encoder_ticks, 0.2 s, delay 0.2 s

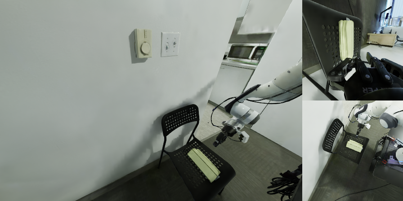R joints -26 72 -1 -89 56 114 -72, 503 -71 -148, 1 82 -57, 3 57 82, 27. Camera 334 547 492, 76 -41 -51, -48 -88 -1
1757,2867,2034,1030,2688,3341,1225,27

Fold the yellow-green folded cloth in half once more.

1758,2848,2030,981,2706,3365,1186,26
